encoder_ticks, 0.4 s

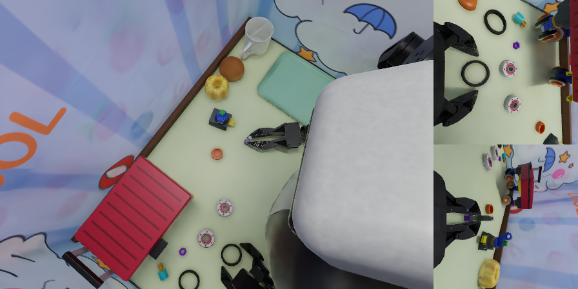R joints 2 -53 79 -78 -14 -59 -31, 214 -137 38, 77 62 -16, 63 -78 1, 13. L joints 79 33 -13 -133 18 6 28, 55 209 12, 59 -5 -81, -10 -100 0, 82. Camera 200 85 871, 12 -17 -98, -82 -58 0
2071,1446,2951,1161,1893,1381,1692,13,2942,2426,1903,536,2256,2118,2364,82

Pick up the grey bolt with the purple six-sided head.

2071,1445,2953,1158,1884,1384,1697,24,2931,2423,1898,548,2256,2117,2362,53
